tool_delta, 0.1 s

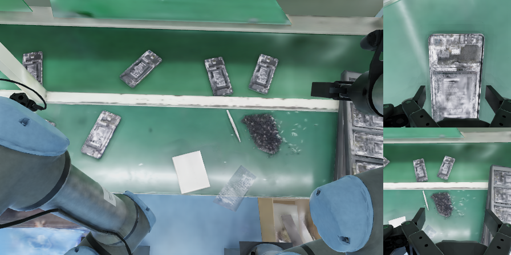R 308 527 287, 1 87 50, 100 1 -5, 88. L -526 950 318, 1 100 0, 92 0 -39, 88. Camera 958, 1 93 36, 100 -1 0

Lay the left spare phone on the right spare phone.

L500500504500500500500
